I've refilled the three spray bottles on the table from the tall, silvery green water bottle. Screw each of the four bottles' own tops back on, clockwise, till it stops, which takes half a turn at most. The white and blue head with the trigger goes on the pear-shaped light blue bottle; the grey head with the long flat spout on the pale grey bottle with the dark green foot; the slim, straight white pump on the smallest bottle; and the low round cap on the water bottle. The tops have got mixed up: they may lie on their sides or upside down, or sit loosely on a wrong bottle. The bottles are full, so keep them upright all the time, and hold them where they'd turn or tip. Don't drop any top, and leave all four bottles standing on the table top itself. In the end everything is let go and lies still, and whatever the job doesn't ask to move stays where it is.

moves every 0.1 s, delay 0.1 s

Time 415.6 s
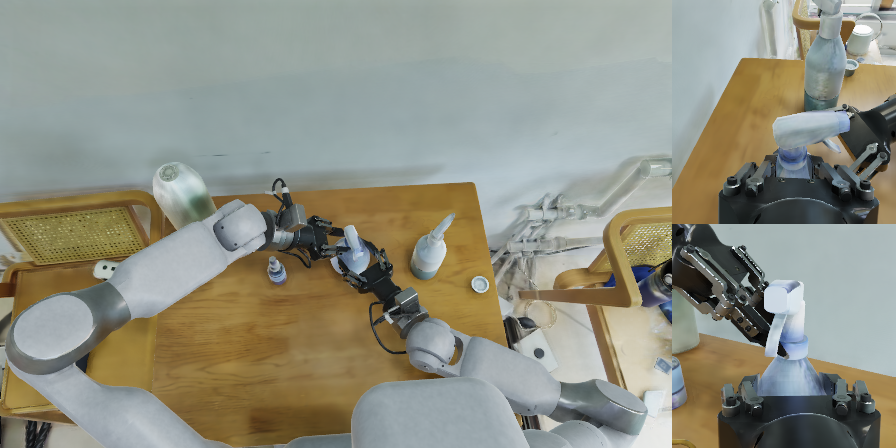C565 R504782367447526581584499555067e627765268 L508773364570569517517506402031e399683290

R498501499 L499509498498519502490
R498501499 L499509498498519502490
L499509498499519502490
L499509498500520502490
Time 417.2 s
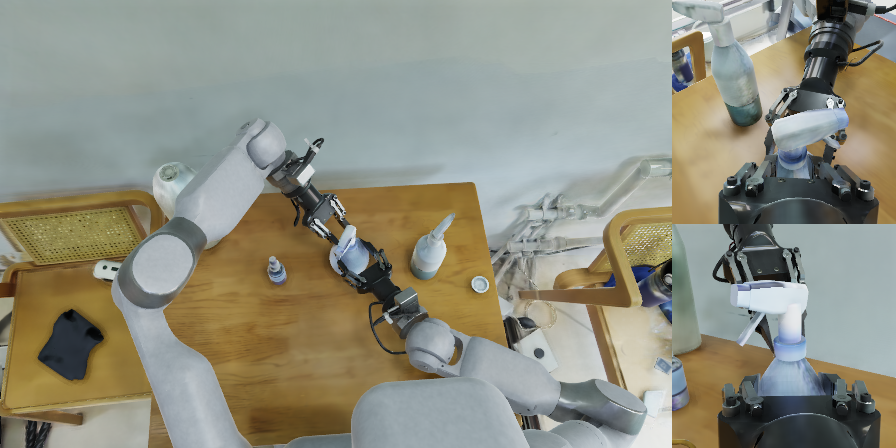C565 R504781366447526581583500555065e627765268 L508773362558571460438507422031e427691314

R500502499499500500523 L501500499500501500516
R500502500499500500523 L501500499500500500516
R500501500500500500520 L501500500500500500513
R502498502501501500506
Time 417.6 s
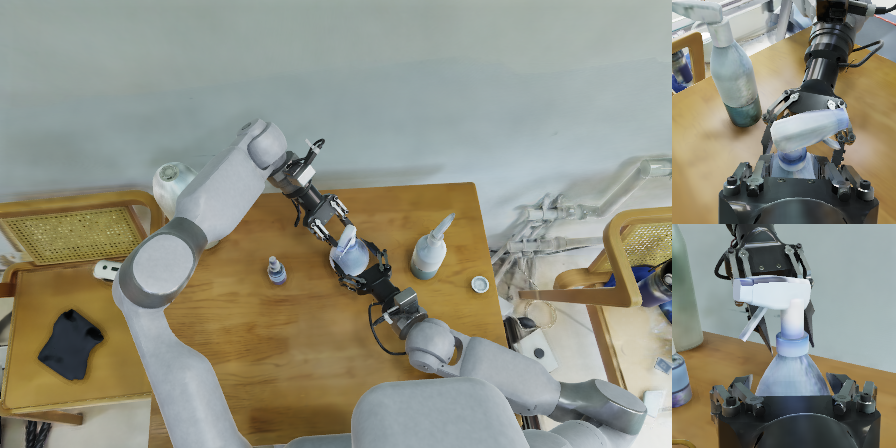C565 R503782366446527580583500556084e627765268 L508773362558571460438507422043e427692314

R501498501
hold
hold
hold
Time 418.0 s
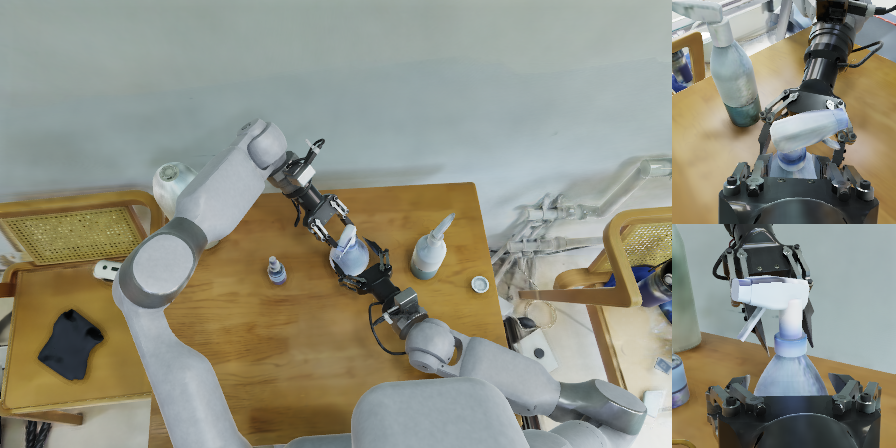C565 R504782366447526580583500555087e627764268 L508773362558571460438507422045e427691314

hold
R503498495 L498498501501500501500
R506496490 L497495502502500502500
R512493482 L494490504503500504500
R516490476 L492488505504499505500
R519490471501498500500 L491486506505499506500
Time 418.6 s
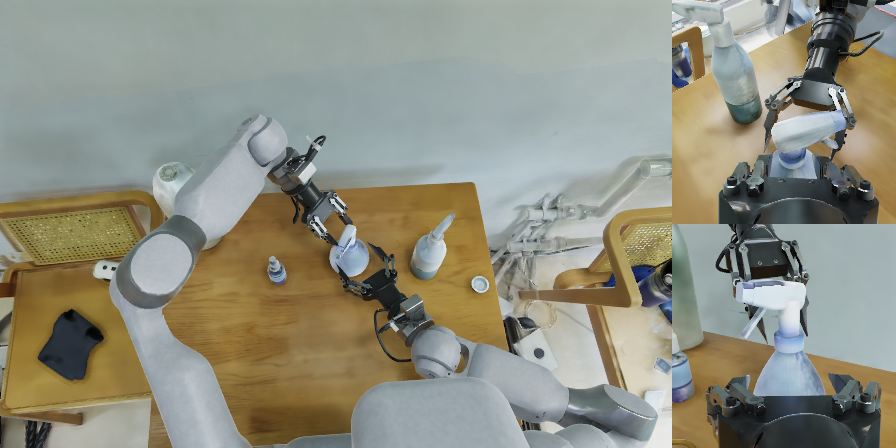C565 R508781361447526581584500555087e631760264 L506771363555574462438507422045e428688313

R521489468503496500500 L490486506505499506500e504473493
R527490467507491497500e535447470 L492488505505499505500e503474493
R531492466509487494500e536429471 L493492503505499505500
R539493469512483488500 L495495501504498503500
